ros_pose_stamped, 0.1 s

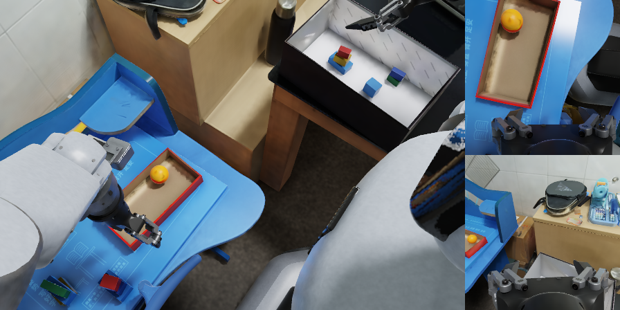R 295 -454 238, 75 31 -59, 37 -93 -2, 90. L 394 125 58, -18 0 -98, -97 -19 18, 90. Camera 126 184 912, 24 -33 -91, -81 -58 0
right_pose: {position: {x: 0.2954, y: -0.4535, z: 0.2379}, orientation: {x: -0.877, y: -0.162, z: -0.443, w: 0.094}}
right_gripper: {position: 0.0898}
left_pose: {position: {x: 0.3937, y: 0.1250, z: 0.0575}, orientation: {x: 0.767, y: -0.635, z: -0.071, w: 0.058}}
left_gripper: {position: 0.0898}

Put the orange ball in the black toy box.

left_pose: {position: {x: 0.4008, y: 0.1882, z: 0.0671}, orientation: {x: 0.797, y: -0.597, z: -0.090, w: 0.000}}
